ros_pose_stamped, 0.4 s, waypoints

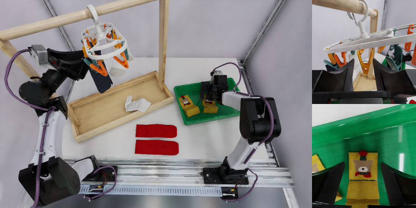R 439 -287 35, 68 -3 -73, -3 -100 1, 85. L 320 266 453, 66 -65 38, -70 -71 2, 41. Camera -121 8 864, 51 2 -86, 2 -100 -1
right_pose: {position: {x: 0.4392, y: -0.2867, z: 0.0346}, orientation: {x: 0.929, y: -0.013, z: 0.369, w: 0.009}}
right_gripper: {position: 0.0849}
left_pose: {position: {x: 0.3200, y: 0.2656, z: 0.4535}, orientation: {x: 0.519, y: -0.204, z: 0.765, w: 0.321}}
left_gripper: {position: 0.0410}

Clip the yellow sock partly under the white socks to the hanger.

right_pose: {position: {x: 0.4386, y: -0.2874, z: 0.0187}, orientation: {x: 0.929, y: -0.014, z: 0.369, w: 0.009}}
right_gripper: {position: 0.0853}
left_pose: {position: {x: 0.3198, y: 0.2655, z: 0.4537}, orientation: {x: 0.519, y: -0.205, z: 0.766, w: 0.321}}
left_gripper: {position: 0.0414}
